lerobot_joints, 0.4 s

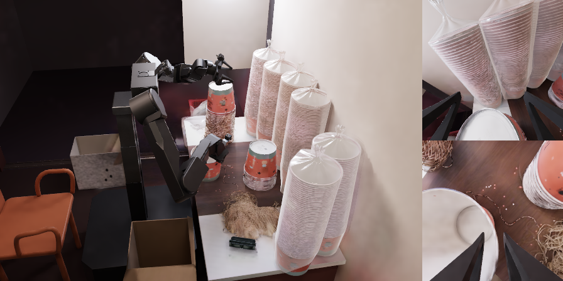R joints -26 41 57 -119 -49 -20 70, 325 -115 126, 23 35 -91, 67 -74 -12, 30. L joints 47 -46 -47 136 15 42 -81, 430 213 430, 95 -3 -31, -12 -95 -28, 99. Camera 80 -1607 1277, 11 82 -56, 99 -13 0
{"right_j1.pos": -26.0, "right_j2.pos": 41.5, "right_j3.pos": 56.9, "right_j4.pos": -119.1, "right_j5.pos": -49.4, "right_j6.pos": -19.6, "right_j7.pos": 69.6, "right_grip.pos": 30, "left_j1.pos": 46.8, "left_j2.pos": -46.3, "left_j3.pos": -46.8, "left_j4.pos": 135.7, "left_j5.pos": 15.0, "left_j6.pos": 42.2, "left_j7.pos": -81.0, "left_grip.pos": 99}

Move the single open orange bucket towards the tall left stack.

{"right_j1.pos": -26.0, "right_j2.pos": 41.6, "right_j3.pos": 56.9, "right_j4.pos": -119.1, "right_j5.pos": -49.4, "right_j6.pos": -19.5, "right_j7.pos": 69.6, "right_grip.pos": 0, "left_j1.pos": 46.8, "left_j2.pos": -46.3, "left_j3.pos": -46.8, "left_j4.pos": 135.7, "left_j5.pos": 15.0, "left_j6.pos": 42.2, "left_j7.pos": -81.0, "left_grip.pos": 100}
